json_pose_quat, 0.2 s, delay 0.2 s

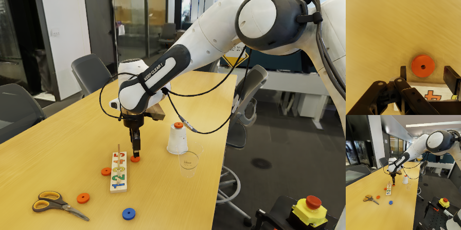R 687 -7 43, 0 -2 -100, -82 57 -1, 55. Camera 90 485 555, 58 -69 -43, -75 -66 3
{"arm": {"position": [0.687, -0.007, 0.043], "rotation": [0.006, 0.466, -0.885, 0.008], "gripper": 0.055}}

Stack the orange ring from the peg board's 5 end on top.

{"arm": {"position": [0.688, -0.003, 0.043], "rotation": [0.000, 0.460, -0.888, 0.000], "gripper": 0.056}}
